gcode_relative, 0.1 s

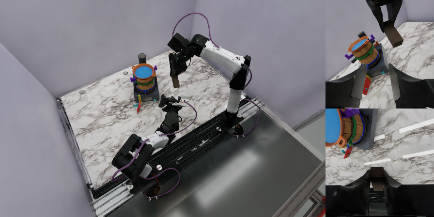R 352 -104 254, 50 9 -86, -19 -96 -21, 28. L 243 3 227, 84 -52 14, -41 -79 -45, 52. Camera -183 311 940, 45 -29 -85, -54 -84 0

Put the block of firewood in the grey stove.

T1 G91 G1 X-0.6 Y4.3 Z2.3 A0.7 B-0.3 C-0.5 S16.5
T2 G91 G1 X-1.0 Y-0.9 Z0.3 A0.0 B0.0 C-0.3 S51.8
